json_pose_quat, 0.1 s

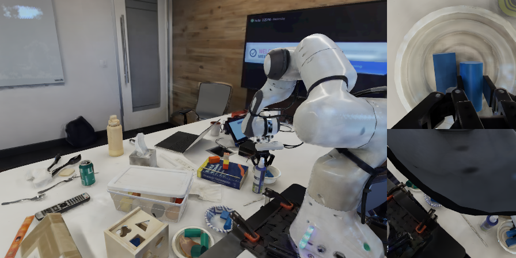R 410 -433 51, -19 3 -98, 63 77 -10, 28. Camera -93 563 667, 69 -64 -35, -67 -74 4
{"arm": {"position": [0.410, -0.433, 0.051], "rotation": [0.098, -0.335, -0.937, 0.016], "gripper": 0.028}}

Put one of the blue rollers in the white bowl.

{"arm": {"gripper": 0.004}}
